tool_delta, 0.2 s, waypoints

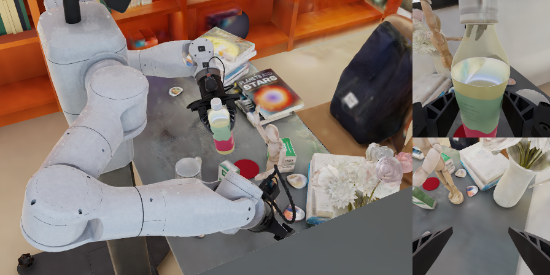R 143 883 637, 39 82 42, 73 -1 -68, 89. L 43 898 985, 21 37 -90, -97 19 -15, 58. Camera 1090, 0 69 73, 100 0 0

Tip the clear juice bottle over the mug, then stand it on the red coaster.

R500500500500500500499 L501479486506507479459
